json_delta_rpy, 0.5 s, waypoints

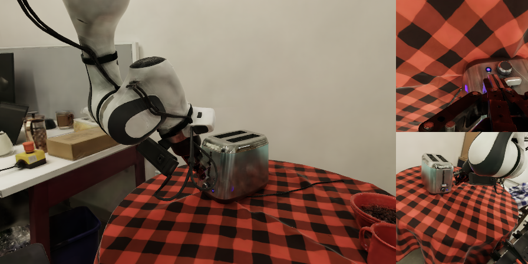R 552 110 116, 49 6 -87, 12 98 13, 0. Camera 131 -307 390, 68 70 -24, 72 -70 1

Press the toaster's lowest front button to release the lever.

{"arm": {"position": {"x": 38.2, "y": 14.5, "z": -74.4}, "rotation": {"roll": -0.6, "pitch": -2.3, "yaw": -0.1}}}
